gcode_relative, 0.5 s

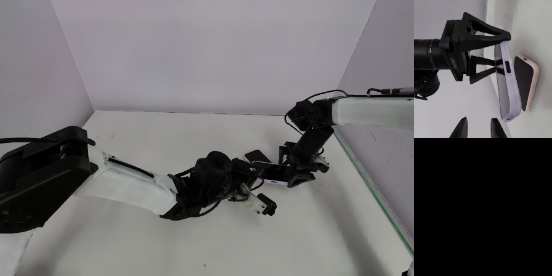R 345 -242 74, -4 25 -97, 100 9 -1, 75. L 295 -130 143, 58 -78 -24, -3 28 -96, 24. Camera -91 4 594, 76 0 -66, 2 -100 1

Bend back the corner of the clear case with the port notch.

T1 G91 G1 X0.2 Y0.7 Z0.9 A0.2 B-0.1 C-0.1 S34.8
T2 G91 G1 X2.4 Y-3.0 Z-12.1 A0.0 B0.0 C0.0 S23.4
